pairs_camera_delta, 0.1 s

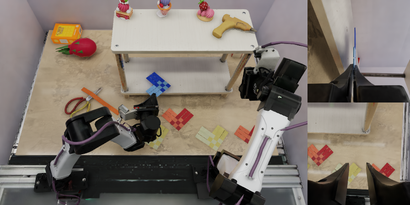R 312 -52 777, -5 -38 92, 100 -4 4, 32. L -6 -27 980, -12 -84 53, 9 -54 -84, 1. Camera 956, 1 -46 -89

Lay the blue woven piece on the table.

R: position x=+0 y=+0 z=+0 grip=-1 | L: position x=-12 y=+4 z=-33 rotation rx=-2.1 ry=+2.9 rz=+11.9 grip=-1
